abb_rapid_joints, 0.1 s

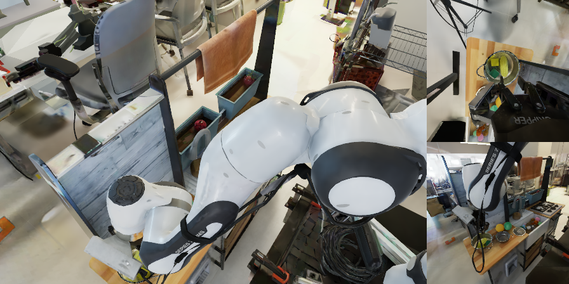R joints 21 54 7 -91 -16 154 114, 646 331 128, 16 6 -98, 96 22 17, 42. Camera 272 441 933, 41 -53 -74, -79 -61 0
MoveAbsJ [20.5,53.7,6.8,-91.1,-15.9,153.9,114.4], vmax, fine, tool0;
g_MoveTo 42.2;

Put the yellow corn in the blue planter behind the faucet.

MoveAbsJ [21.4,56.2,6.1,-88.0,-15.9,153.9,115.3], vmax, fine, tool0;
g_MoveTo 42.7;
